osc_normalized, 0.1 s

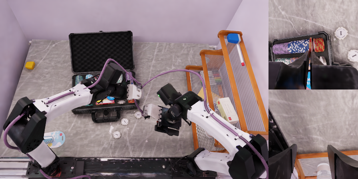R 155 -199 110, 4 19 -98, 99 -16 1, 54. L 296 -25 146, 23 -74 -64, -92 4 -39, 3. Camera -166 1 953, 52 -5 -86, -1 -100 5

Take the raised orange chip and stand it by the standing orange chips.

[-0.001, 0.002, 0.000, 0.000, 0.000, 0.000, -0.26, 0.020, -0.003, -0.028, 0.005, 0.043, 0.042, 1.00]
